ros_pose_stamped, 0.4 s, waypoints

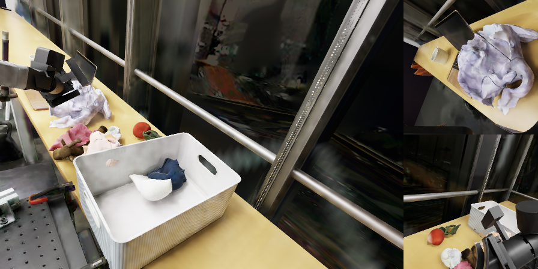R 355 497 187, 29 86 -41, 40 -50 -76, 67. Camera 281 -387 560, 62 62 -49, 77 -60 22
pose: {position: {x: 0.3548, y: 0.4971, z: 0.1874}, orientation: {x: -0.834, y: -0.103, z: -0.237, w: 0.487}}
gripper: {position: 0.0675}

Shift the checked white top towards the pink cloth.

pose: {position: {x: 0.3665, y: 0.5364, z: 0.1068}, orientation: {x: -0.804, y: -0.001, z: -0.159, w: 0.573}}
gripper: {position: 0.0672}
